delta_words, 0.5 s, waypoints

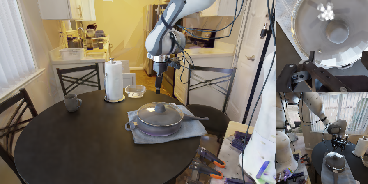R 109 353 840, -3 100 2, -22 2 -98, 82. Camera 568, -1 39 92, 100 2 0

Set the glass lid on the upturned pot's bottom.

R right 9 up 2 near 14 tipnear 1 cw 1 tipright 2 open 1
